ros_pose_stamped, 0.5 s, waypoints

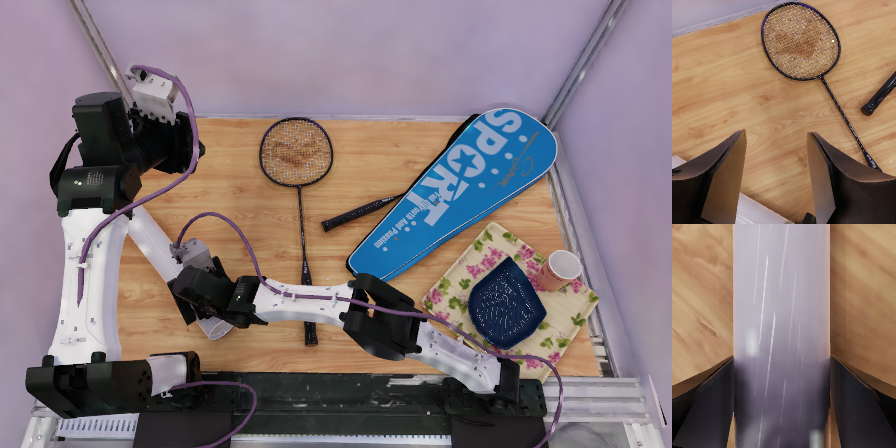R 192 312 41, 46 61 -64, 66 -72 -22, 64. L 359 277 361, 85 -30 -44, -33 -94 0, 44. Camera -162 14 982, 50 0 -86, 1 -100 1
right_pose: {position: {x: 0.1919, y: 0.3118, z: 0.0411}, orientation: {x: -0.860, y: -0.285, z: -0.349, w: 0.241}}
right_gripper: {position: 0.0640}
left_pose: {position: {x: 0.3589, y: 0.2767, z: 0.3609}, orientation: {x: 0.836, y: -0.143, z: 0.522, w: 0.090}}
left_gripper: {position: 0.0437}

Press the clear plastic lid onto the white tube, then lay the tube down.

right_pose: {position: {x: 0.2058, y: 0.3069, z: 0.0332}, orientation: {x: -0.860, y: -0.265, z: -0.381, w: 0.214}}
right_gripper: {position: 0.0872}
left_pose: {position: {x: 0.3589, y: 0.2767, z: 0.3609}, orientation: {x: 0.837, y: -0.143, z: 0.521, w: 0.089}}
left_gripper: {position: 0.0434}
